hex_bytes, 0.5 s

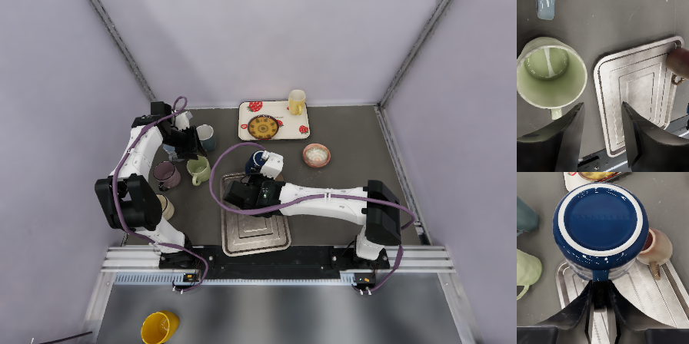R -28 669 350, 5 42 90, 92 34 -21, 13. L -248 686 460, 40 85 35, 90 -43 0, 40. Camera 852, -3 88 48, 100 4 0

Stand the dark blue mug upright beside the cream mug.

97C8DF771A36756B9BFFF779AC38923C283B65F873
